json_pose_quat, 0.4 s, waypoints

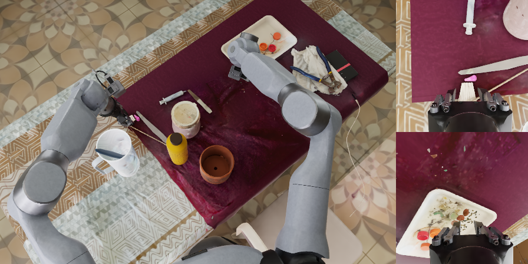R 775 -413 54, 52 -24 -82, 57 81 12, 29. L 659 80 12, 8 -26 -96, -96 -29 0, 48. Camera 99 -5 1158, 35 -12 -93, -32 -95 0
{"right": {"position": [0.775, -0.413, 0.054], "rotation": [0.298, 0.302, 0.905, -0.034], "gripper": 0.029}, "left": {"position": [0.659, 0.080, 0.012], "rotation": [0.082, 0.795, -0.591, 0.112], "gripper": 0.048}}

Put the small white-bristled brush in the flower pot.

{"left": {"rotation": [0.083, 0.795, -0.591, 0.111], "gripper": 0.034}}
